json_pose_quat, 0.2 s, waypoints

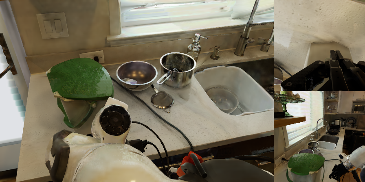R 402 164 100, 57 11 -81, -28 96 -6, 1. Camera -165 145 770, 75 -14 -64, -17 -98 1
{"arm": {"position": [0.402, 0.164, 0.100], "rotation": [0.306, -0.144, 0.941, 0.013], "gripper": 0.001}}

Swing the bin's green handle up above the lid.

{"arm": {"position": [0.416, 0.191, 0.096], "rotation": [0.318, -0.170, 0.930, -0.069]}}
